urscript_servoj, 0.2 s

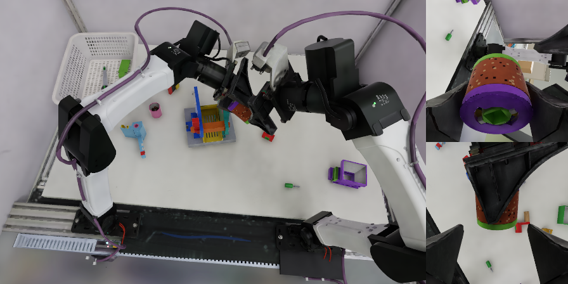R joints 32 71 91 -60 -18 -23, 242 -108 333, 46 65 -60, 86 -50 12, 85. L joints -36 110 105 -40 59 -35, 267 -81 285, -20 -92 -35, -32 -28 91, 68. Camera -122 -14 829, 46 2 -89, 7 -100 1
servoj([0.5551, 1.2422, 1.5952, -1.0388, -0.3183, -0.4089]) # right
rq_move(1) # right
servoj([-0.6332, 1.9266, 1.8286, -0.6948, 1.0211, -0.6175]) # left
rq_move(53) # left

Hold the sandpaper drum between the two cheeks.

rq_move(0) # right
servoj([-0.6415, 1.8411, 1.7904, -0.7812, 0.9153, -0.3635]) # left
rq_move(173) # left
